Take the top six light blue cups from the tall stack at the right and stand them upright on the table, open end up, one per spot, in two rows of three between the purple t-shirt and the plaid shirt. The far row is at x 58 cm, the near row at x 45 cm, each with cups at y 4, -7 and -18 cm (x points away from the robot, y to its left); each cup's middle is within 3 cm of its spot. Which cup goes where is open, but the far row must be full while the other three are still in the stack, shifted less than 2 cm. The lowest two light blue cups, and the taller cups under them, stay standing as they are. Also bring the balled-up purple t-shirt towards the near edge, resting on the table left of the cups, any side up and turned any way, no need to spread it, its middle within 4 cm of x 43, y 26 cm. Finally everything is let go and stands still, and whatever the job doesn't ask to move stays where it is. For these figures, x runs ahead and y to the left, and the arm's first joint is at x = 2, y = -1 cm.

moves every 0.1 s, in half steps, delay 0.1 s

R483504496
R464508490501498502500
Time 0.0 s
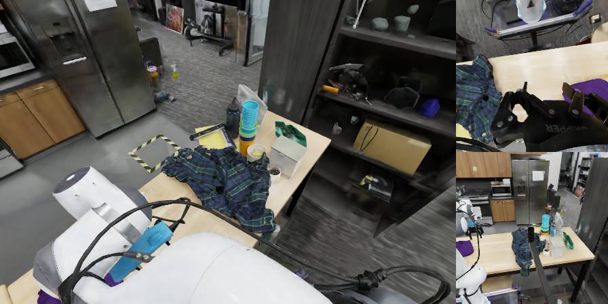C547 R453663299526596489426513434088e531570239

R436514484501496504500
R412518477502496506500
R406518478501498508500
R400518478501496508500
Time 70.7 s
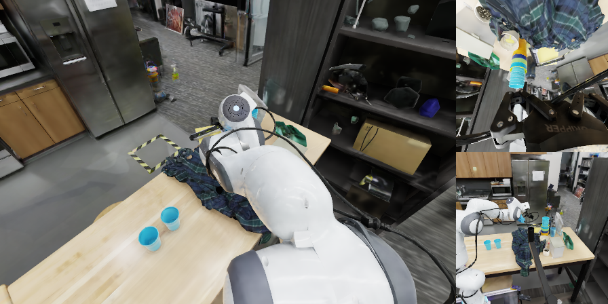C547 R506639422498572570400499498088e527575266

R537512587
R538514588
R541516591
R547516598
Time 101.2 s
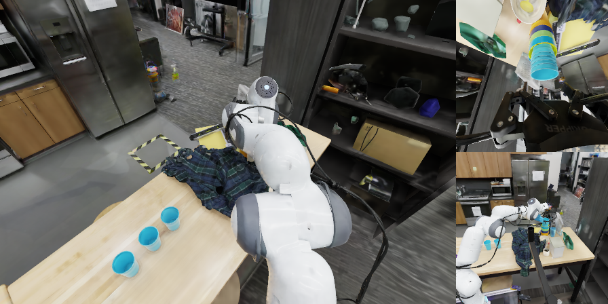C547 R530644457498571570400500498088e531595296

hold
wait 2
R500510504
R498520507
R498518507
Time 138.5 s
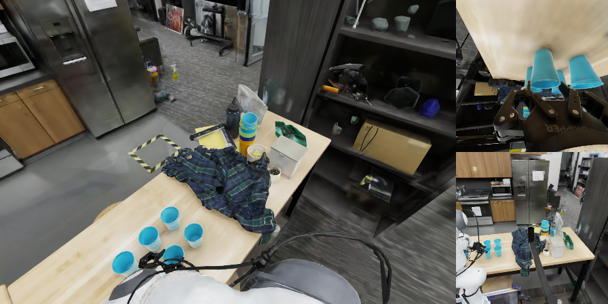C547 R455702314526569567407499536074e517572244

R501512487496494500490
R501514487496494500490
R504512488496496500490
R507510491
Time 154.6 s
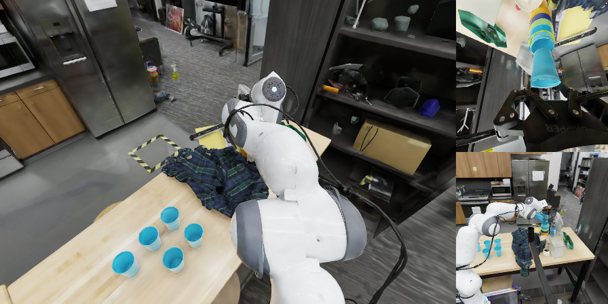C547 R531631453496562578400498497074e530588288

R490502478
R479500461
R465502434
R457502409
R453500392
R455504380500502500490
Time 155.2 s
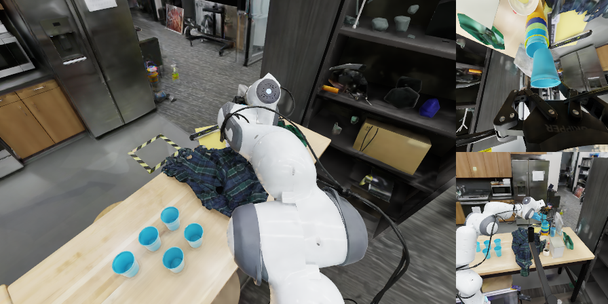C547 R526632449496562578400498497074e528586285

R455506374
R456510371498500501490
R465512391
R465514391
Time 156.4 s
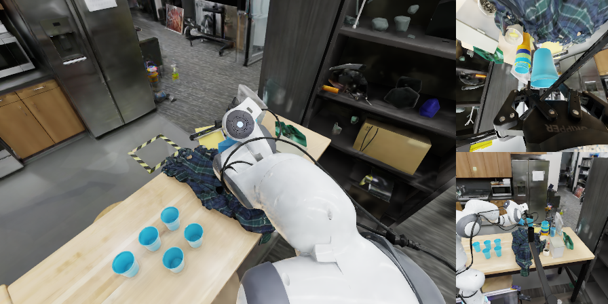C547 R508636415500563577400501500074e531573259

R452514396498496505490
R447518388497496503490
R459514402
R462514399
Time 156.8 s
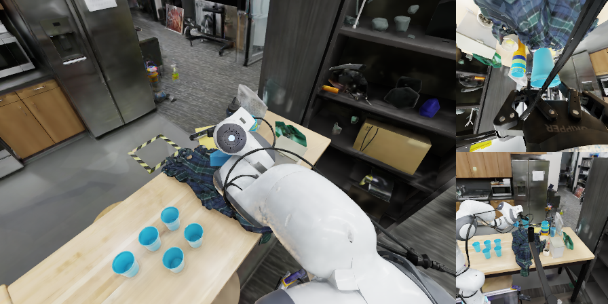C547 R501638405499564577400499499074e534571252

R463514396496498501490
R458518388
R466514404
R466514399
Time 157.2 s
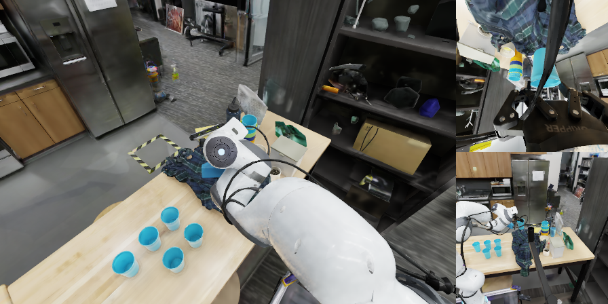C547 R495640395498565576400498499074e536570245

R467516397497498499490
R460520389
R468516405
R470516402497498499490
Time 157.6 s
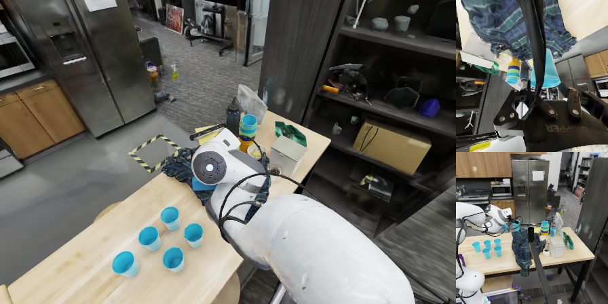C547 R489642384498566575400498498074e537570238

R469516401
R464520392
R471516406
R470516402499498496490
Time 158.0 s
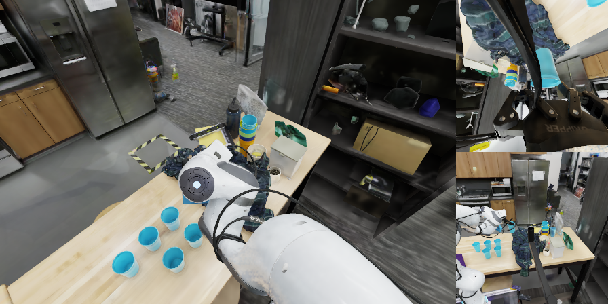C547 R483644374497566575400498498074e538570231

R469518401
R462520393497500497490
R468518405
R468518403
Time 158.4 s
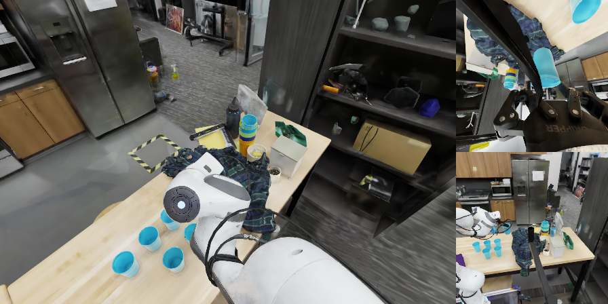C547 R478645364498567574400499499074e540571225

R467520401
R462526393
R469524407
R470524404496498500490
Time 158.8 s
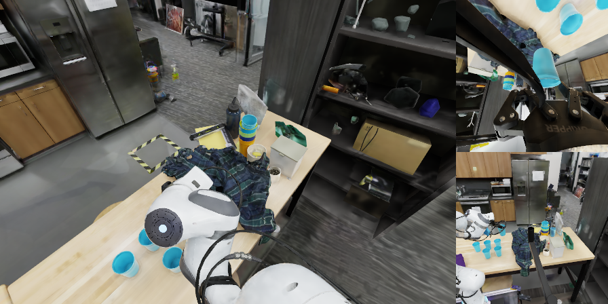C547 R471647353499567574400499499074e541572219

R471524402
R464526394
R472522410
R474522407496500500490
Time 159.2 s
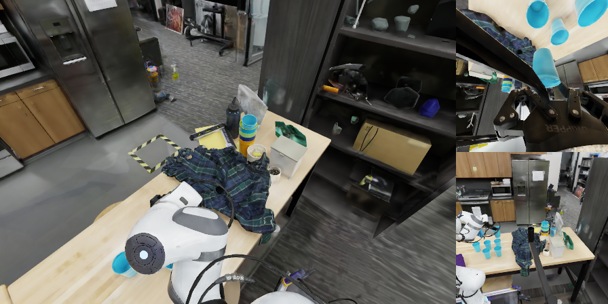C547 R465649342498568574400499498074e543573215

R473524405
R467528397
R476526413
R478526412
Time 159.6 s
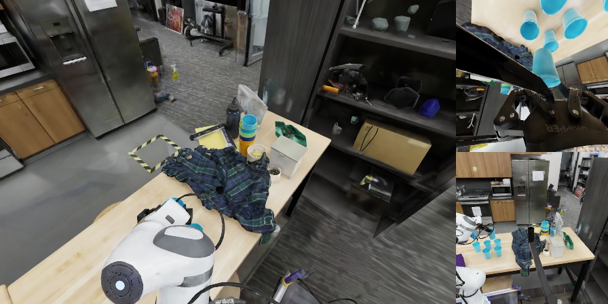C547 R459651332498568573400499499074e546574212

R477526410496500500490
R471528402
R477526417
R476528415
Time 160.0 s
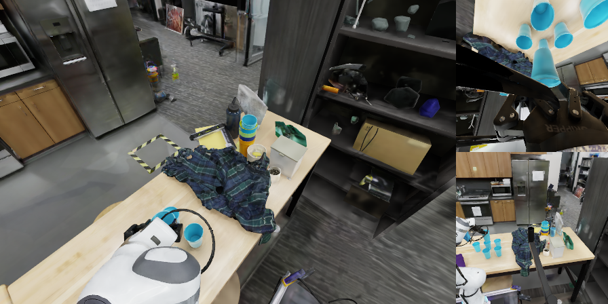C547 R453653321498569572400499499074e547575210

R478532414
R473536405497500497490
R480530420
R480540424
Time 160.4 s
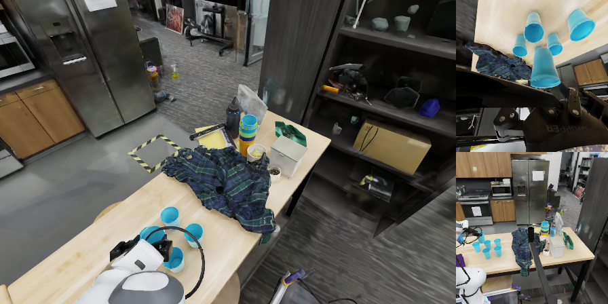C547 R448656310498569572400499499074e548576209

R479550427
R472560421495500498490
R479558433494500496490
R482570441492500497490
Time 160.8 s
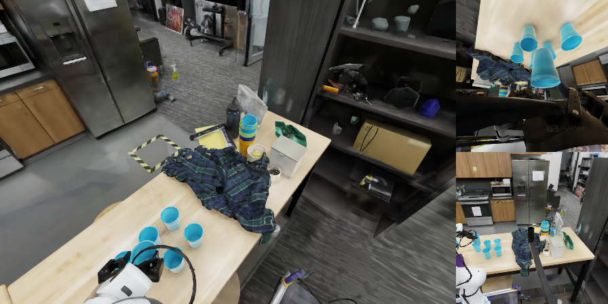C547 R443660301498569573400499498074e547576208

R485582448494500496490
R485596448494500496490
R489584459
R495590474
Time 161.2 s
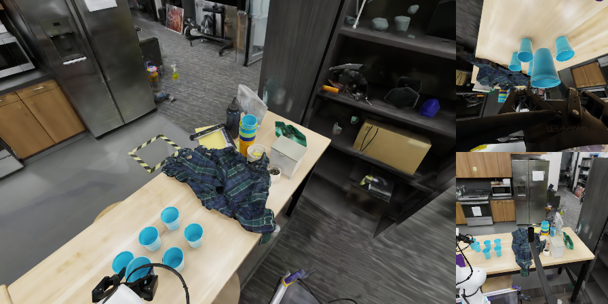C547 R439669293498570571400499499074e542575210

R500596487
R498608490
R501594491
R503596490
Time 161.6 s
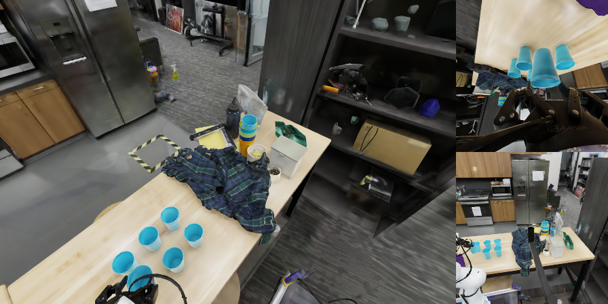C547 R438680291500569572400500500074e535573214

R503590492
R503588492
R505582492496498500490
R505572490494498500490
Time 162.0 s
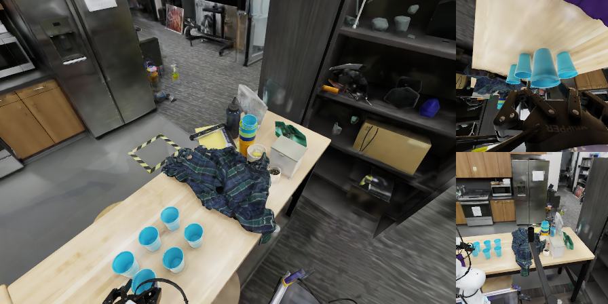C547 R438690291500569573400500500074e528572219

R502554489494496500490
R500544489493496498490
R498538490495496498490
R500536489495496498490
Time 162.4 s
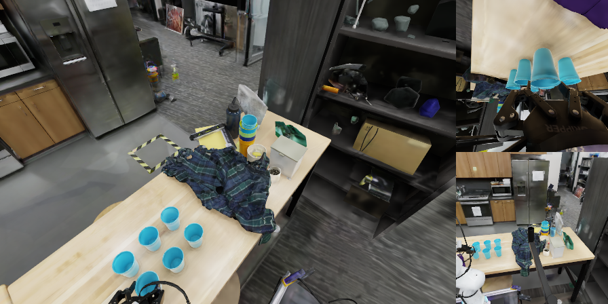C547 R439696291500569572400499500074e523571224

R501538491
R503538492
R505536492
R505532492
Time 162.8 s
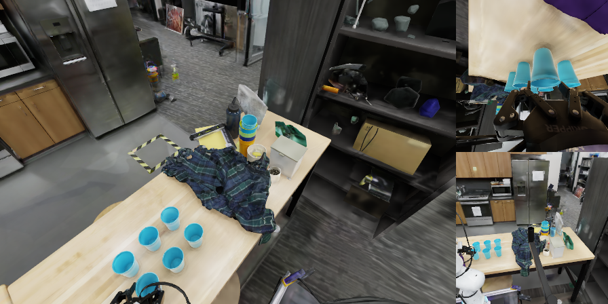C547 R438699291499570572400499499074e521571227

R505526492
R505520492
R505516492
R508512493
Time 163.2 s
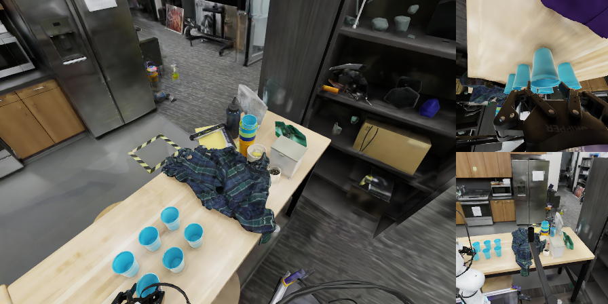C547 R438702291499570571400499499074e519571230

R508512493
R509510495
R507508495
R507506497
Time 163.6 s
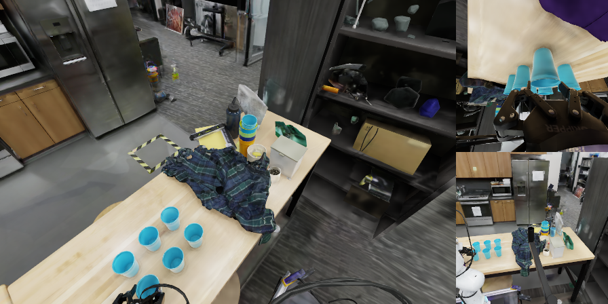C547 R438703290499571571400499499074e519571231

R508504499
R506502500
R504500500
R504500500
R504500500
R504500500
R504500500500500500515
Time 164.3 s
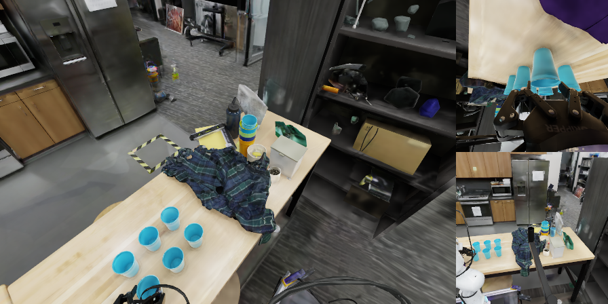C547 R438703290499571571400500499074e518571231

R504500500500500500515
R504500500500500500515
R501498502500500500507
R494494502
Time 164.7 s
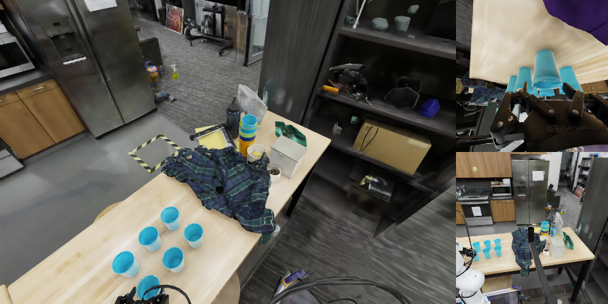C547 R440704290500571570400501499089e518571231

R493492503
R493494503
R494494500
R494496500
R496498500
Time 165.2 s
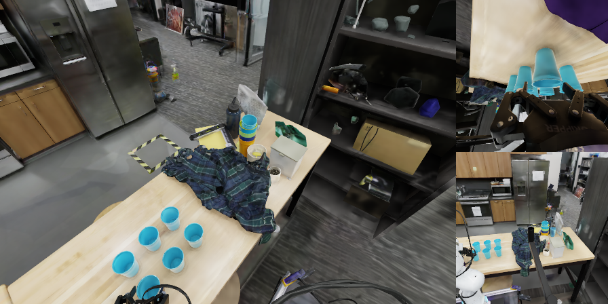C547 R439703290499570571400500499088e519571230

R495500498
R497484497
R497468497
R499434496
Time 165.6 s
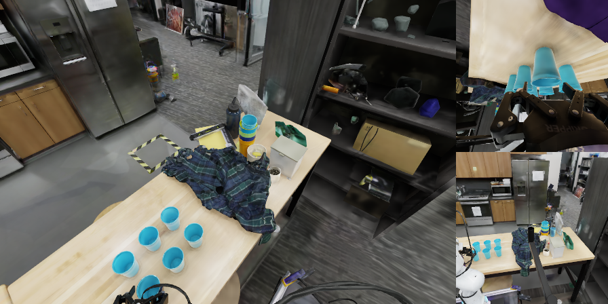C547 R439702290499571570400500499088e520571229

R500404496
R502380495
R504366494505498502500
R511382494505498502500
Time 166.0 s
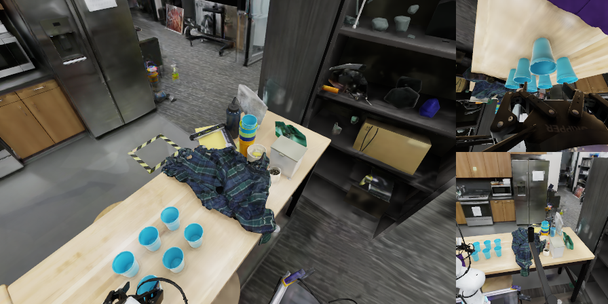C547 R437693291500572569400501499088e525572221

R519404493
R523446493
R526480495
R526502495500504494500
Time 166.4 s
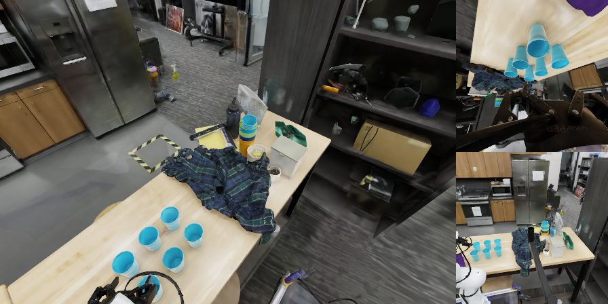C547 R435675291496571571400497497088e537574211

R526514495500504494500
R524514495498504494500
R523514493498504494500
R519510493499504496500
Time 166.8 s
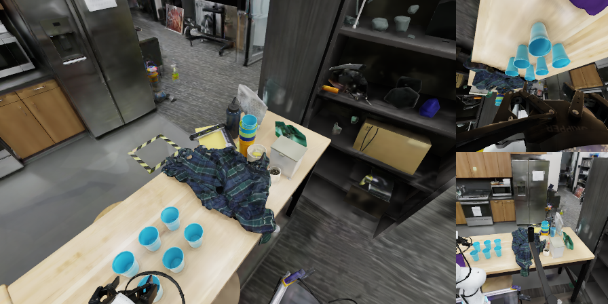C547 R437675291497570571400498497088e538574210

R511506496
R506502498
hold
hold
